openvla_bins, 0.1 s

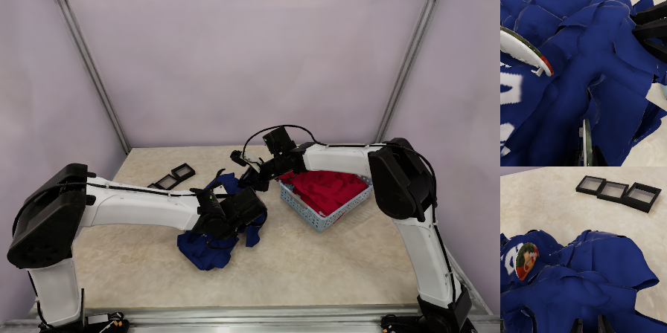R -28 57 773, -79 40 46, 17 -59 79, 11. L -44 148 704, 7 10 99, 90 -43 -2, 8. Camera 662, -2 -76 -65

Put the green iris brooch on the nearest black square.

129 127 128 128 129 128 0 128 128 128 128 128 127 0
